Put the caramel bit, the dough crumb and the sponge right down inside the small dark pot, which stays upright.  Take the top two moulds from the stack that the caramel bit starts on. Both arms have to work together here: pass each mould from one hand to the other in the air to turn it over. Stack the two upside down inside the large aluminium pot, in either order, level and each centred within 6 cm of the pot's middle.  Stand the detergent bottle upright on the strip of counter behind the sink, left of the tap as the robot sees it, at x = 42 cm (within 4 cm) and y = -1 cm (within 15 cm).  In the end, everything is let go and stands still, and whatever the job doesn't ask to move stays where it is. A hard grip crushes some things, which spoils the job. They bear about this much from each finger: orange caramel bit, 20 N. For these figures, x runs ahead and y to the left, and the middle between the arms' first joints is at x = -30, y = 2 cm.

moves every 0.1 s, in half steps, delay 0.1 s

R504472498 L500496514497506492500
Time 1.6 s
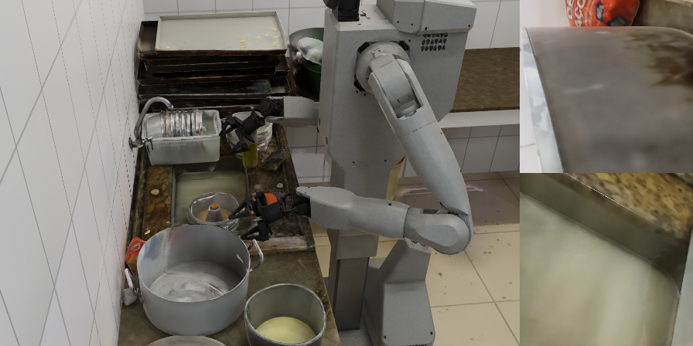C534 R467790726424564490460465584089e614779746 L481790604408539490539592503089e630760567

R508444500497498500500 L502492532497510483500
R510410496 L497474552491518475500
R510396498499498501500e475512471 L494464567489522468500
R514390505496498502500e478516413 L489454575486528462500
R523388508490500502500e476518380 L487456568488524466500
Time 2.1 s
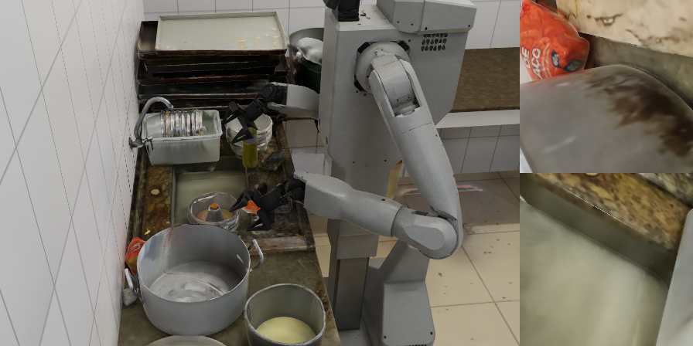C534 R471774725425565488457466584089e612779746 L484789616420560498560580492089e620759560

R517426502490500502500e484510404 L490462560489522471500e404514488
R533442526489500503500e507500449 L491468561491522472460e402518501
R527474523494500500500 L490468557491520475460e408518506
R543472539496500499500 L487468554492518476463e406520515
R530484515494496497500e512496479 L487470554494516478484
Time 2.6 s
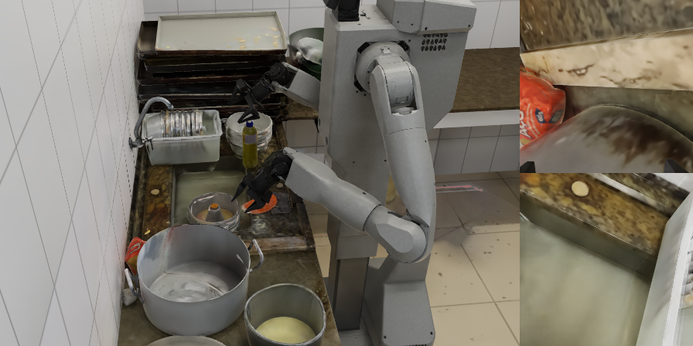C534 R478759729425563482457473586089e612781730 L483785627438579503575560474047e599762558

R543490547494500500500e533488465 L474480583492522468500
R563504552484496499500 L459488610492526459500
R581516575487498496500 L438504634489530451500e297530605
R581520572490496496500 L420510659487534447500e271516627
R579520562487494496500 L404520676483538442500e250500646
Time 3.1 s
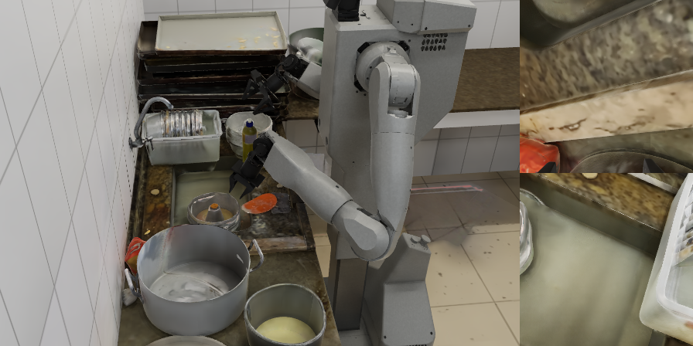C534 R492758743426562474455482587089e622777726 L480785641459591505583540461036e577767567

R579518565486496497500e577462521 L391526695482542438500e222468652
R572532566484496496500e577460532 L384548702480544437500e226452659
R569550566487494493500 L382570705480544437500e235440673
R535564542490496493500 L395586679480540445500e270440651
R499564507489496497500e519488521 L410596652483534454500e308442629
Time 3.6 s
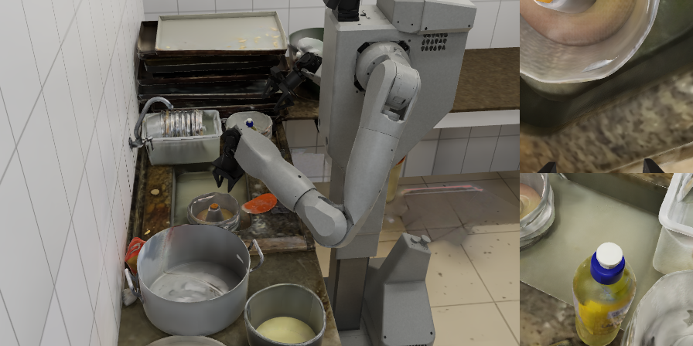C534 R509765758428560464451494587089e637769729 L470793660482598505584518448036e552767581

R481548488492496500500e513492529 L428592619485526466500e348444598
R487540499499496499500 L445582583488518478500e386452568
R490530502 L459562552493510487500e420460540
R487524496499498499500e503496525 L472540523496504496500e455472515
R489516497e508494532 L486516506
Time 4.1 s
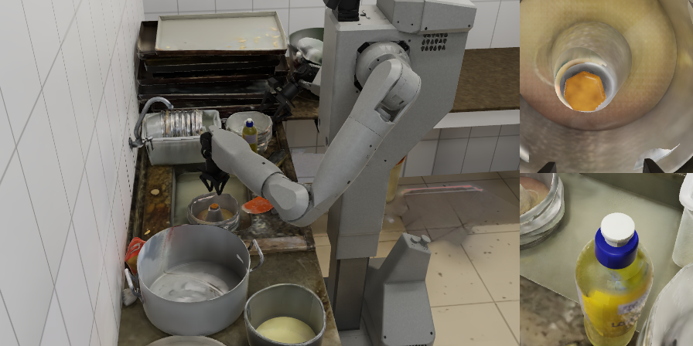C534 R506776756429557458449500586089e639768731 L461810677500600499577499437036e531760594

R496510502 L494508500
R500506506 L501508501
R500504503 L503504503e491490492
L503502503e491490492
hold
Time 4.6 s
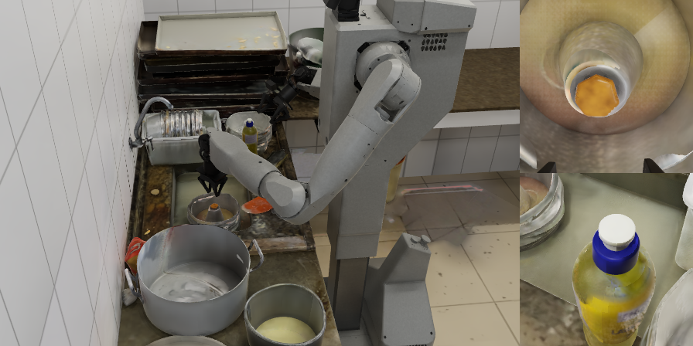C534 R505777756430557458449500586089e640767734 L460812677500600499577499436036e529759594

L496496502
L497498503
hold
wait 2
R487514496 L500522506
R474530492 L500544511501498499500
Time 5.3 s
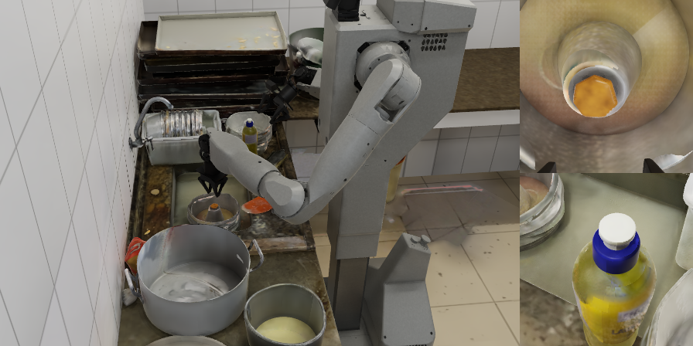C534 R504778756430558458449500586089e640768735 L459812677499600499577500437036e528758594

R470534488 L502552510
R470526491e491504524 L510548515e497500509
R477522495e496500533 L512538511e494496500
R484518496 L503526503
R490514499 L490518499
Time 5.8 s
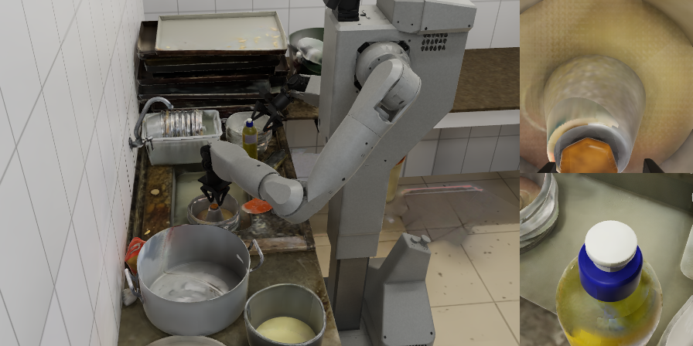C534 R498785753430557458449500586089e637769738 L461823679501600499577499437036e528759595

R491510495 L494520500
R493504496e503496520 L503518506
Re506494522 L504516507
L504510507e496496499
L504506504e494494497
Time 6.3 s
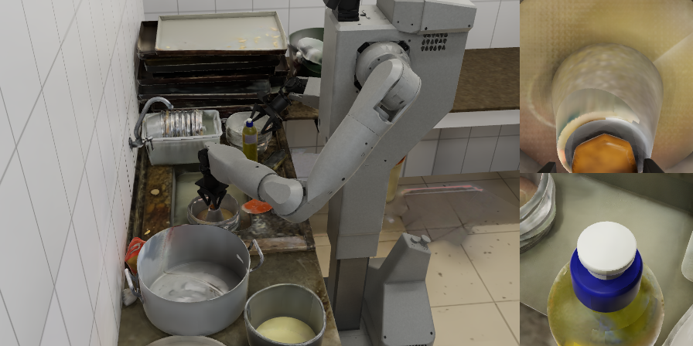C534 R496787753430557458448500586089e637769740 L459826678499600500578500438036e528759596

L506504503
L503504500
L504502501
L503502503
L503502500
L503502500
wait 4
R487510493499500501495 L501506501500500500495
R473522485499500501495 L501510501500500500495
R468526481500500500494 L501510501500500500494
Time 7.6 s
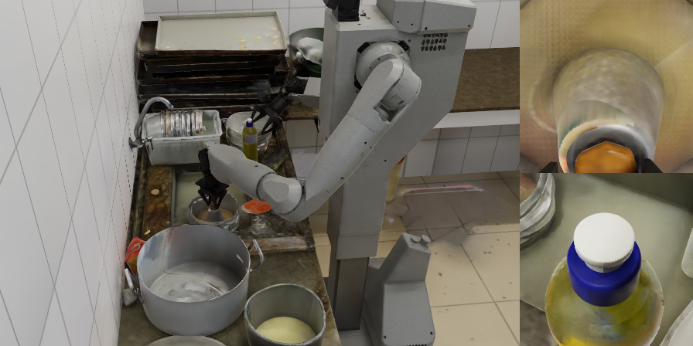C534 R496788752430558458449500586086e637769741 L459826679500600500578500437034e527758596

R468518481499498501494e479510513 L501510499500500500494
R476516488500500500494e486506517 L501510499501500501494
R481514491501498501494 L501510499500500500495
R486510492 L503510500500500500494e494494494
R487508493 L501508501501500501495e493492493
